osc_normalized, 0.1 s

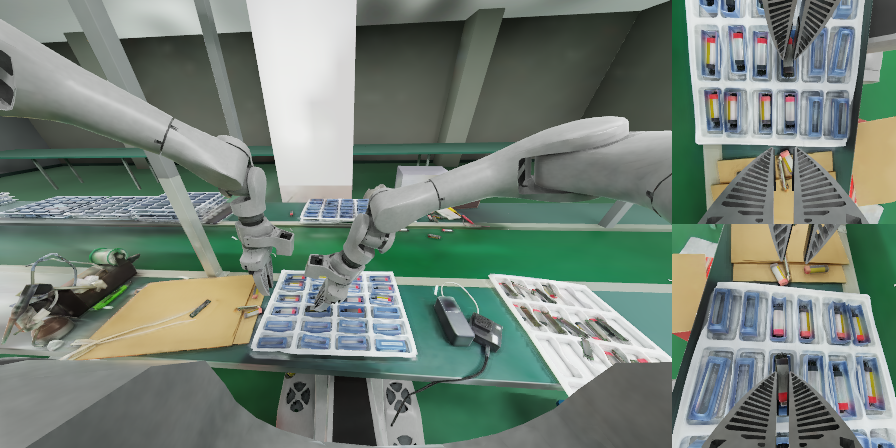R 153 98 49, 12 42 -90, 99 -3 12, 12. L 165 250 117, 0 6 -100, -100 1 0, 23. Base. Camera -236 24 577, 86 2 -50, 1 -100 -2

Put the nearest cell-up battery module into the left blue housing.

[-0.005, -0.001, -0.001, 0.003, -0.006, -0.018, 1.00, 0.000, 0.000, 0.000, 0.000, 0.000, 0.000, 0.61, 0.000, 0.000, 0.000]
